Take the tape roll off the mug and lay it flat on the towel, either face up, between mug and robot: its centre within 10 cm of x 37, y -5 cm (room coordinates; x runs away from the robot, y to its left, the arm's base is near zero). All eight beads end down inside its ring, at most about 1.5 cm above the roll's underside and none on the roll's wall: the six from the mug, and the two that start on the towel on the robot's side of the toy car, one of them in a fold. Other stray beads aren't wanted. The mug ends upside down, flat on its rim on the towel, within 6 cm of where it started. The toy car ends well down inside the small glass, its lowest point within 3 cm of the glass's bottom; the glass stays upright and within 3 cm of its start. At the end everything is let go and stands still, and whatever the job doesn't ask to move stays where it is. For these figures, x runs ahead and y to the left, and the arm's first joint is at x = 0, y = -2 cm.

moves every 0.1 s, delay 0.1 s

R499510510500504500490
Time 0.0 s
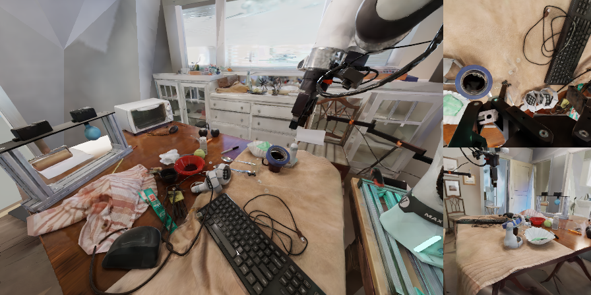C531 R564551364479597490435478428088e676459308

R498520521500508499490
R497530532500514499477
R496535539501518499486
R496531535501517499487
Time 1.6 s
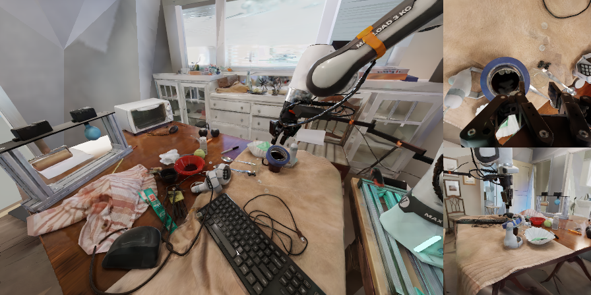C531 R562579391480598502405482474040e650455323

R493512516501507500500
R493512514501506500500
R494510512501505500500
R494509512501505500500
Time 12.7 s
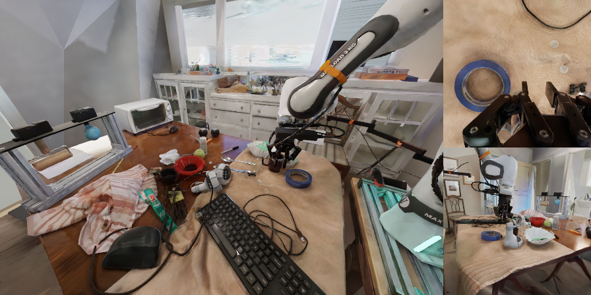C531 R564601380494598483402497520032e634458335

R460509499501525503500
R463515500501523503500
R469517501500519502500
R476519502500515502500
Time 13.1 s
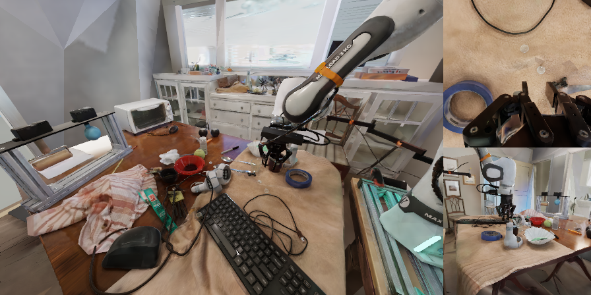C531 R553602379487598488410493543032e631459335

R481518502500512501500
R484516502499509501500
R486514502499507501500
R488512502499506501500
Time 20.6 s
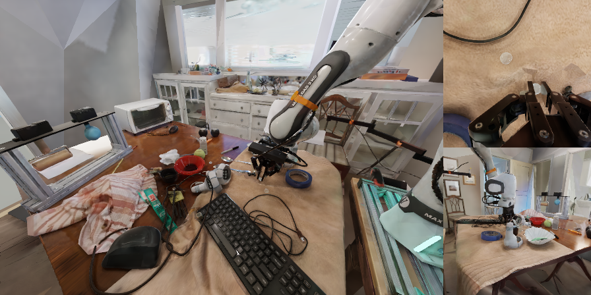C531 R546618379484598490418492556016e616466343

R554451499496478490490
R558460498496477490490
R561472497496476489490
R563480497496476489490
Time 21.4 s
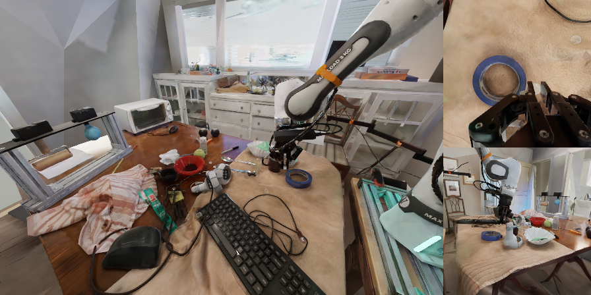C531 R573604381511597480402514513016e632459337

R543515493499490495490
R540517494499492495490
R531514497500495497490
R523515498501497498490
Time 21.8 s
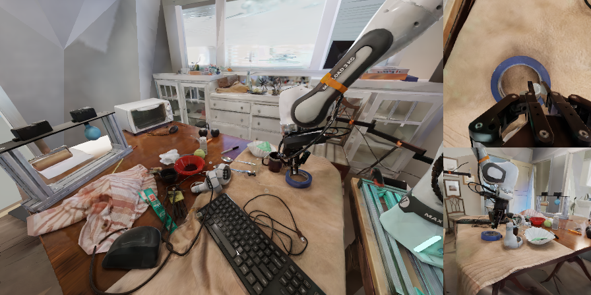C531 R583609379517596479402518502016e632459338

R518515499
R515512500
R514511500
R513510501
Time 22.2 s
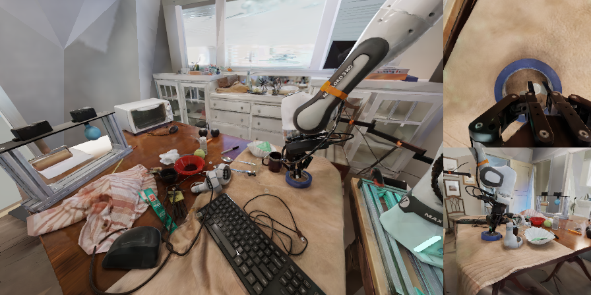C531 R586613377518596479402519501016e630460340

R512509501
R511507501
R511507501
R511506501
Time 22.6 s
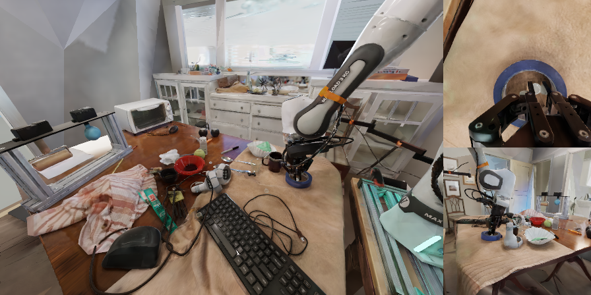C531 R587617377519596479402519501016e628461341

R511507500
R510505501
R510502501501499499514
R509500501501499499508
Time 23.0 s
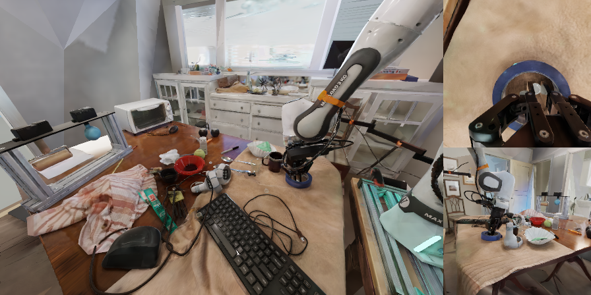C531 R587619377519596479402519501016e627462342

R508498502501499500508
R508497502
R508497502
R508497502
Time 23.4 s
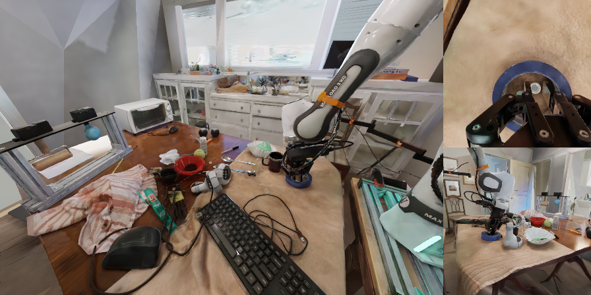C531 R588620377519596479402520500024e627462342

R506497501
R504496500
R502496499
R501496499
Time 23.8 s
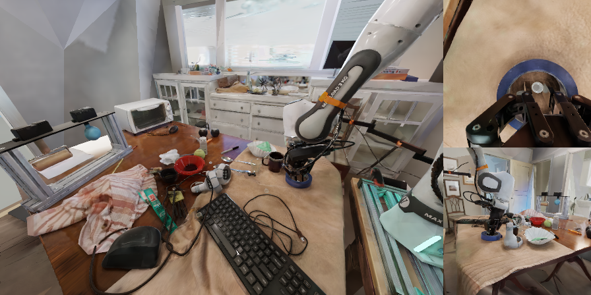C531 R589620377519596480402520500024e627462342

R500497500
hold
hold
hold
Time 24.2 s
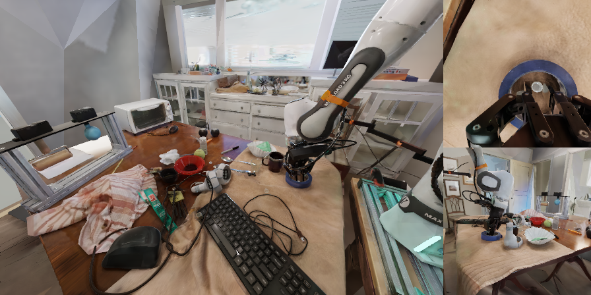C531 R589619377519596480402519500024e628461342

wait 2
R497487502500501499509
R495474505500501499509
R489453503501503500506
R483437501503506501500
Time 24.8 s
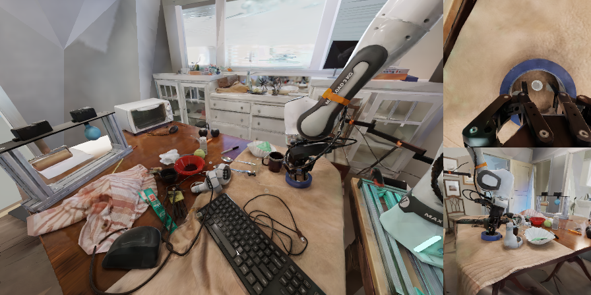C531 R589616378519596481402519500033e631460340

R471430494506509502500
R461430487509512503500
R455447480509513503500
R453464476509513502500
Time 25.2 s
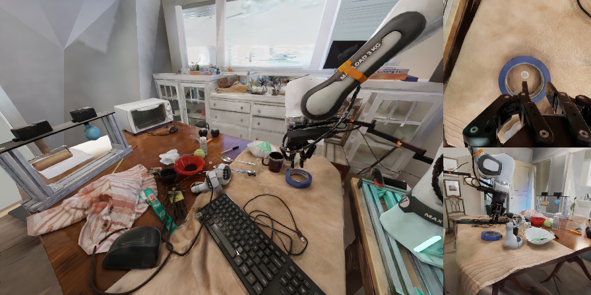C531 R583600379515598484402516507032e641456331

R454479476508512502500
R454496478507512502500
R452507481507513502500
R450514482508513502500
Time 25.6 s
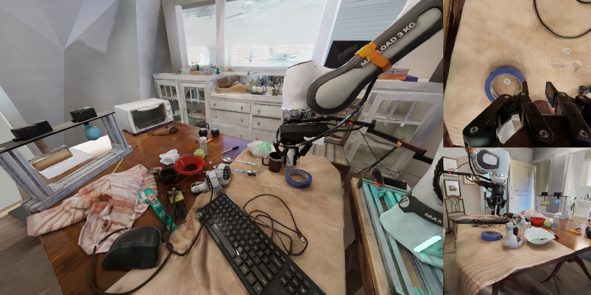C531 R571591372509599492403511520032e645455325

R452525484507512502500
R454533485506511502500
R458536487505510502500
R465533490504508501500
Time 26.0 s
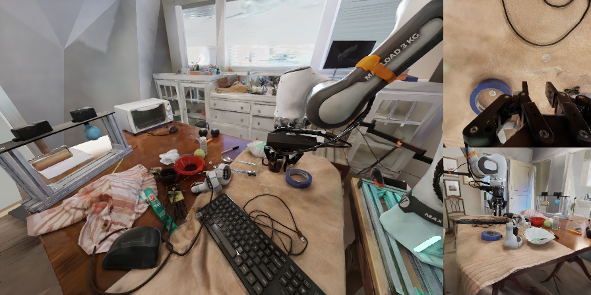C531 R559595367505600501406504533032e639456327

R471530492502507501500
R475526494501506501500
R478523495501505501500
R480521495501504500500
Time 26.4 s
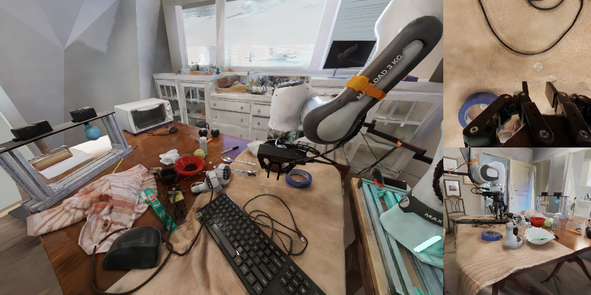C531 R553603365504600505408502539032e631458330

R482519495501503500500
R483517495
R484515496
R484514496500503500500
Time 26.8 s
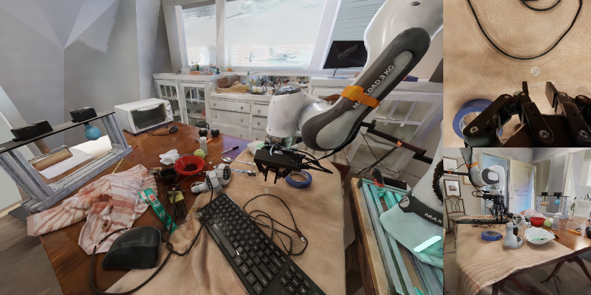C531 R552607364503600506408501540032e627459332

R485514496
R486513496
R487512497
R487509497
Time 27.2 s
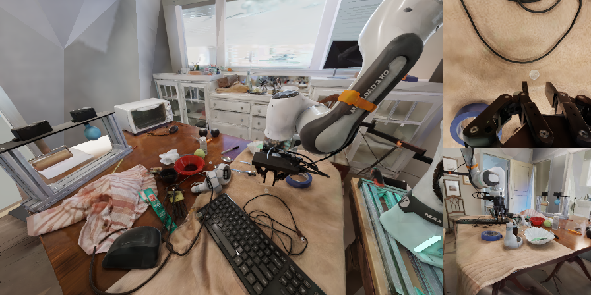C531 R551609364503600506409500541032e625460333

R488508498
R488507498
R489506498
R489506498
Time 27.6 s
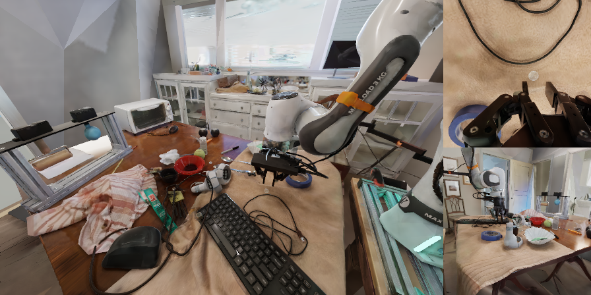C531 R550609364503600506409500542032e624461334

R491506498
R494505498
R497503500
hold
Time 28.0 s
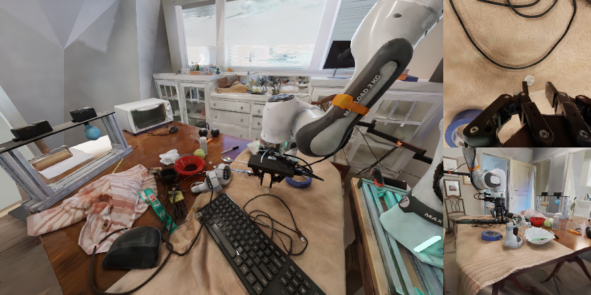C531 R548611363504600506410501543032e622462335

hold
R501498500
R501498499
R501498499
R501498499
R501498499
R501498499
R501498499
R501498499
R502507499
R503515499
R504520498
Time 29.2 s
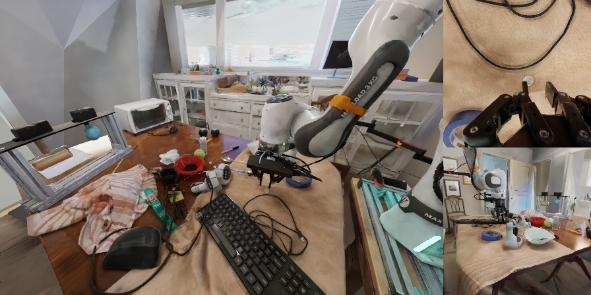C531 R547611364503600506409501542032e621462335

R505524498
R504520498
R503518499
R503516499
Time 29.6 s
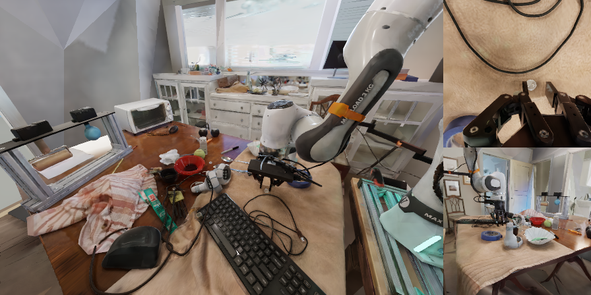C531 R548616363503600506409500542032e619464336

R502516500
R502514500
R502514500
R502514499
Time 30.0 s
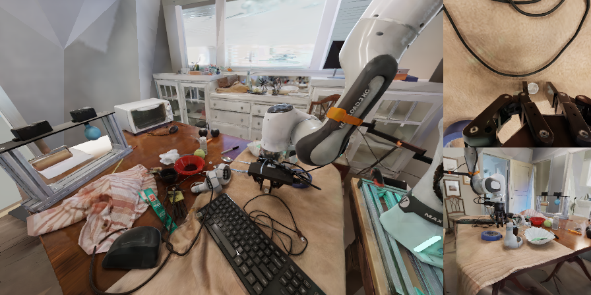C531 R548618363503600506409500542032e617465337

R502514499
R502512500
R502511500
R503510502500501500490
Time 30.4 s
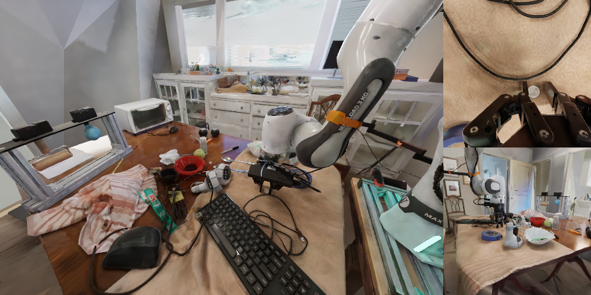C531 R548620362503600506409500542032e616465338

R503510502500501500491
R504509502500501500493
R504509501
R504509501
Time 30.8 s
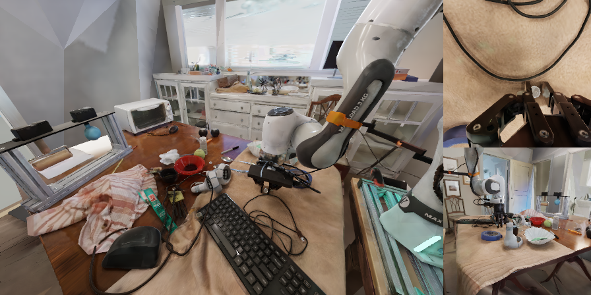C531 R548620362502600507409499542022e615465338

R504509501
R504508502
R505508502
R505508502
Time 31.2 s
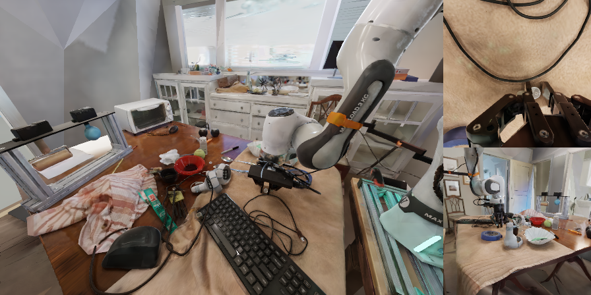C531 R548620362502600507409499542022e615466338

R505508502
R505508502499500498478
R505508502499500498478
R505508502499500498480
R504507502499500498483
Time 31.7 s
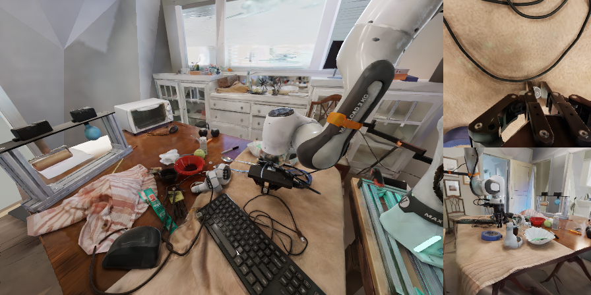C531 R548620362502600507410499543017e615465338

R504507502499500498483
R504507502499500498483
R504507502
R504507502
R504507502
R504507502
R504507502
R504507502
R504507502
R504507502
R504507502
R504507502
R504507502
R504507502
R504507502
R504507502
R504507502
R504507502
R504507502
R505498502
R506488502
R517478506498496498490
R527467511496491498490
R537462515494484498490
R542459517493479498490
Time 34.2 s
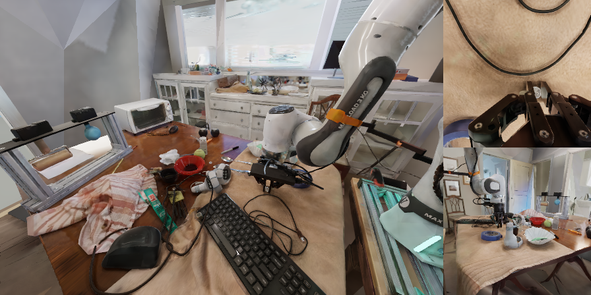C531 R551618364503600505408501538017e618464337

R543463515492476498490
R542467512491475498490
R538472508491474498490
R536475506491474499490
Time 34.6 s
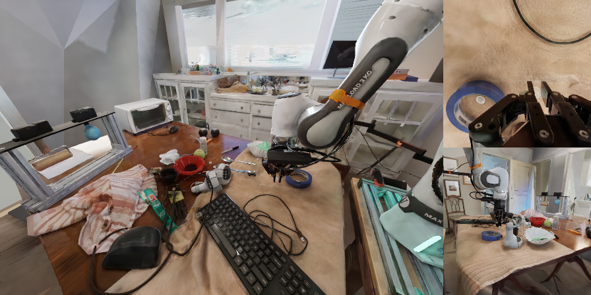C531 R562611371507600498402507517017e627460336

R536479507491474499490
R537481509490474499490
R540484511490474499490
R542487513490474499490
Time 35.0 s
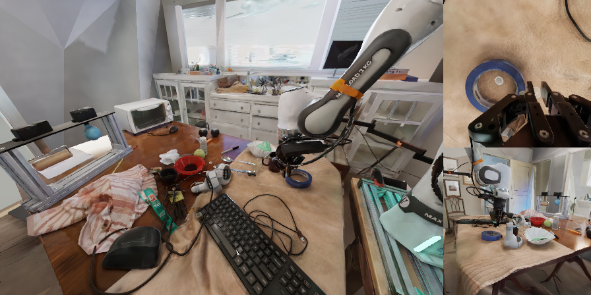C531 R573609375511599491401510491017e632458335

R530488508492482500490
R528496506494487501490
R525501505496490501490
R523504504497492501490
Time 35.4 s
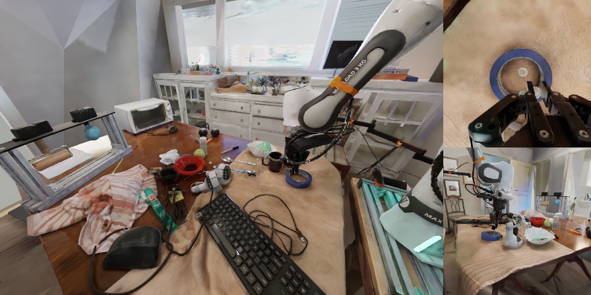C531 R584609380515598486404511473017e634458336

R516509503498494501490
R508512503499495502490
R502510502500496502490
R499510501500497502490
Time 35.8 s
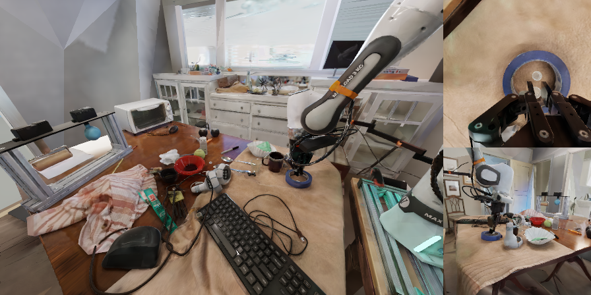C531 R589612381516598485405510470017e634459338

R498508501500498502490
R497507502
R497505502
R497504502
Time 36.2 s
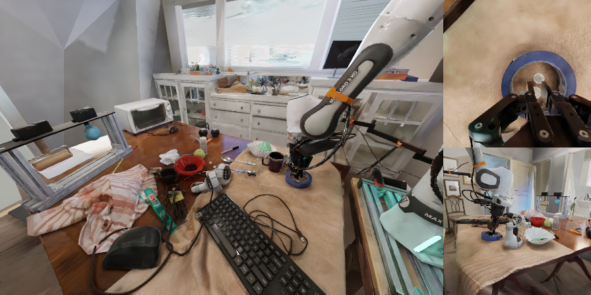C531 R589616381516597484406511469017e632460341

R496504502
R496504502501498502490
R496502502501498502490
R496500502500498502514
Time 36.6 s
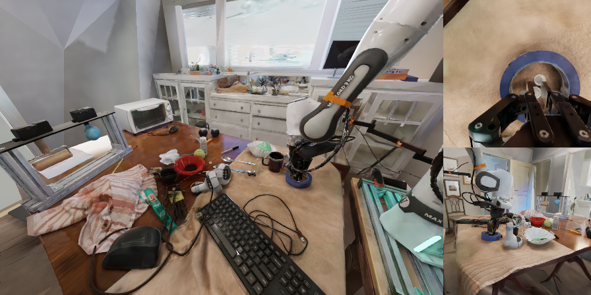C531 R590619380516598485406511469017e630461342

R496497502500498502507
R496496503500498502507
R496495503
R496495503
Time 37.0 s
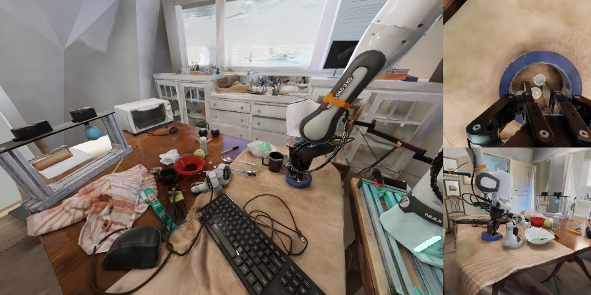C531 R590620380516597484406511469023e629461343

R496495502
R496495502
R496496500
R497496499
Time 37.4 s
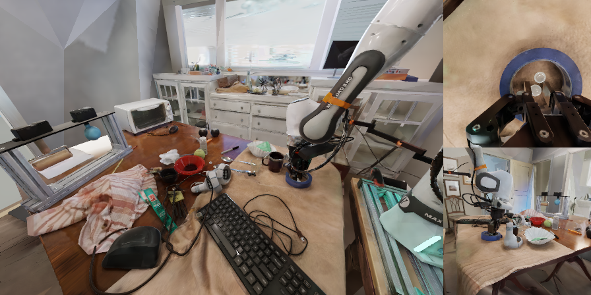C531 R589620381515598485406510467024e629461343

R498497498
R499497498
R500498498
R502499498
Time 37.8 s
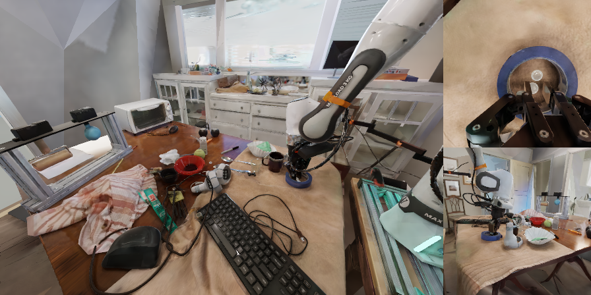C531 R588619382514598485406509467024e629461343

R502500498
R503500498
R503500498
R502500498
R502500498
hold
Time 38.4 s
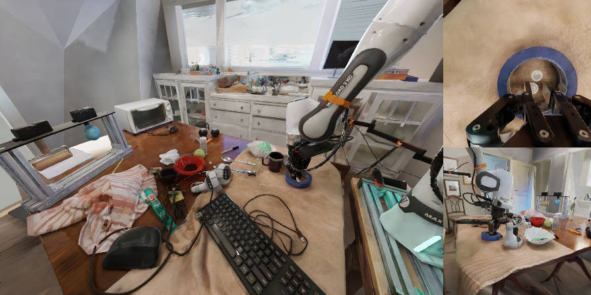C531 R588619381514598485406509467024e630461343

hold
hold
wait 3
R497484502
R495469504
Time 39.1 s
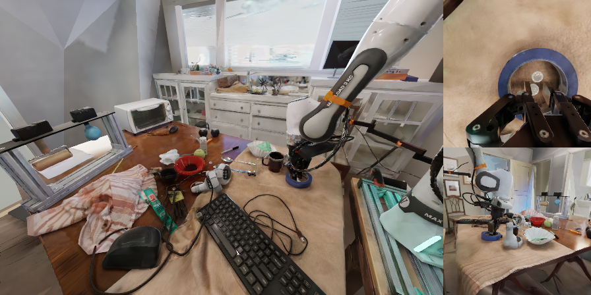C531 R589619381514598485406509467024e630461342

R490460505500493501506
R486457507501487503506
R483463506501480504508
R482469505501476505500
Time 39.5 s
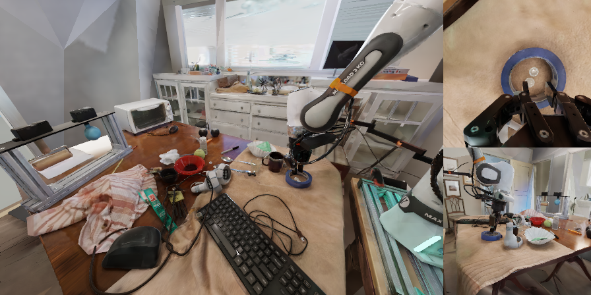C531 R587609382514598485408507460030e636458336

R482477504500474504505
R481481504500473504500
R480484505501472503505
R479486506501472503500
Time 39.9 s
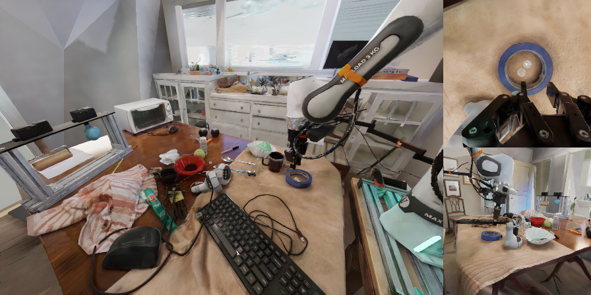C531 R583601382511599488421502439036e640456331

R479488506501471503500
R479489506501471502500
R479490507502471502500
R479491507502471502500
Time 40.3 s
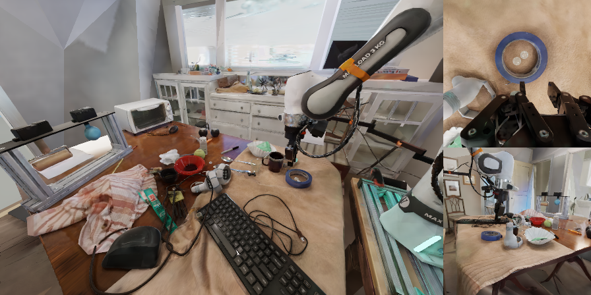C531 R578598382510599491442499419039e641456330

R479492507502471502505
R478493507502471501505
R478495508503471501515
R477496508503471501512
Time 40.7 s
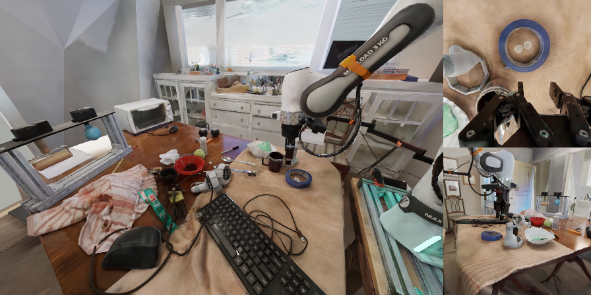C531 R573595383509599495467498406045e641456329

R477498508503471501509
R476499508503471501500
R475501509503471501500
R473502509503471501500
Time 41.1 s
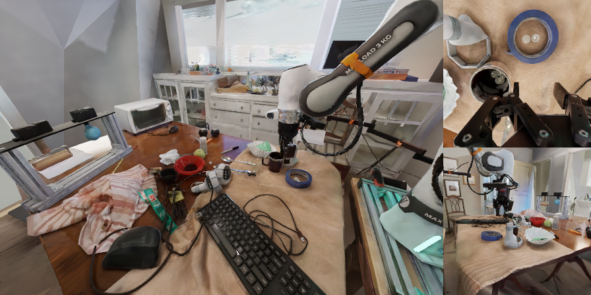C531 R569593383508600498495499400056e641456329

R472504510503471501500
R471506510503471501500
R471508510503471501500
R470509510503471501500
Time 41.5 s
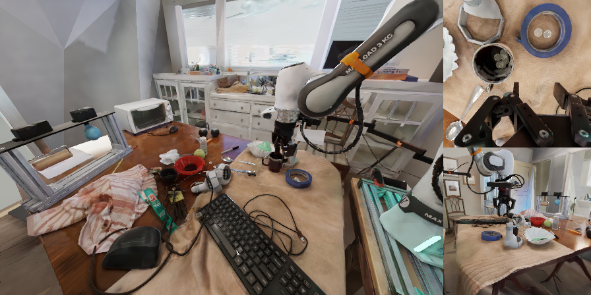C531 R565592383507600502524500403056e639456329

R470510510503471501500
R469510510504471501500
R469511510504471500500
R469512509504471500500
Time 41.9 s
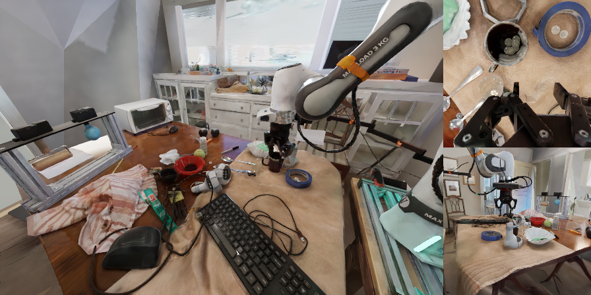C531 R560592384506600505550501414056e637457331

R469513509504471500500
R468513509504471500500
R468514509504471499500
R468515509503471499500
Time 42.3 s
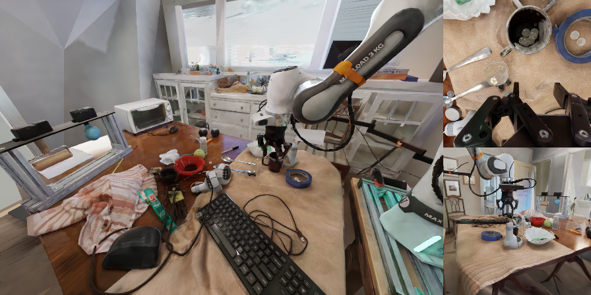C531 R555594385504599509573503432056e634458332

R467517509503471499500
R467518509504471499500
R467521508504471499500
R467522507504471499500
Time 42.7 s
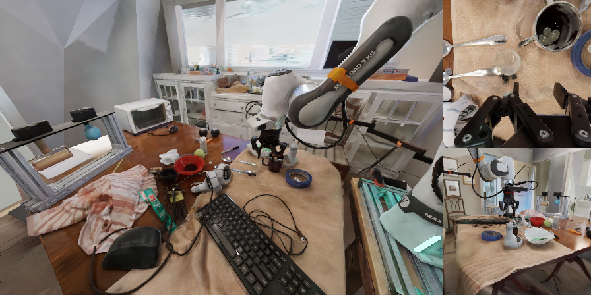C531 R550596386503599513589503455056e630459335

R467524507503472499500
R469524507503475499500
R471523507503479499500
R474521506503483499500
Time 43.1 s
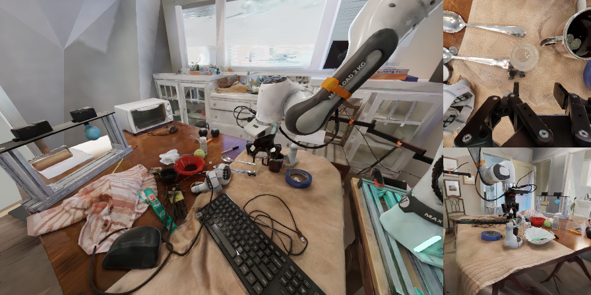C531 R545600387502599516598501480056e625461337

R476520505502486500500
R478518505502488500500
R479518505502489501500
R480517504502491501500
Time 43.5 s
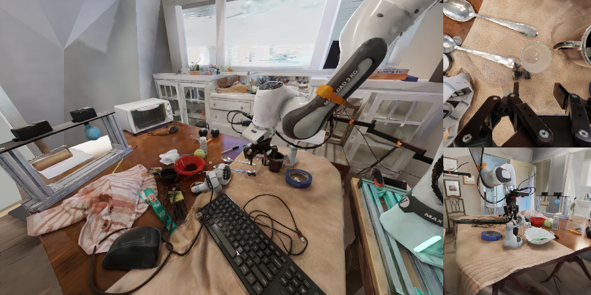C531 R542603387502598518600499493056e622463340

R481515503501493501500
R482514503501494501500
R483512503501495501500
R483512503501496502500
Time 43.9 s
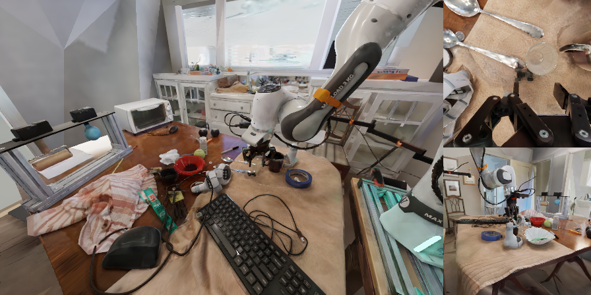C531 R541605388502598518600499498056e620464341

R484511502501497502500
R485510502501497502500
R486510502501497502500
R486509502501498502500
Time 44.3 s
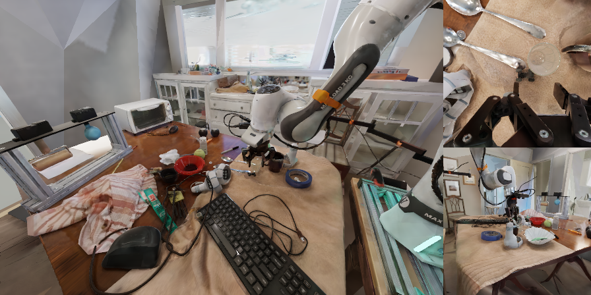C531 R541606388501598518600499500056e620464341

R488509502
R491507502
R495504502
R498501502
